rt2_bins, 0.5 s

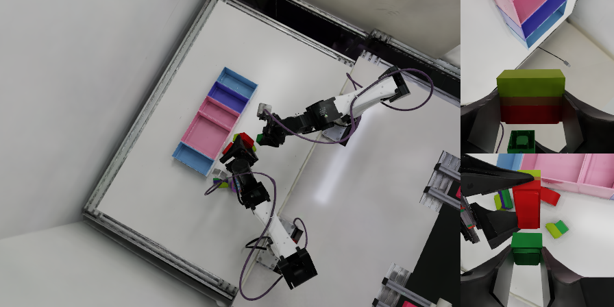R 261 -16 246, 67 43 -61, 25 -90 -37, 31. L 318 29 201, 56 -55 -61, 71 -5 70, 63. Camera 276 203 1336, 6 -10 -99, -88 -48 0

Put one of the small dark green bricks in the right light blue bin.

0 161 102 112 132 140 85 199 128 128 128 128 128 128 105
